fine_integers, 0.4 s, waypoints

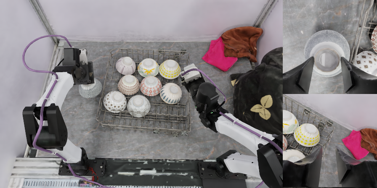R 372 -165 225, 98 20 -8, 21 -88 43, 28. L 387 316 130, 56 -2 -83, 5 -100 6, 52. Camera -143 26 978, 48 2 -88, 2 -100 -2
37151,-16549,22487,20793,6986,20105,2836,38696,31598,13012,29640,993,9085,5186

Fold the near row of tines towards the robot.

40240,-18288,20281,24451,3792,19040,2800,39974,32696,11530,29923,862,10482,1148
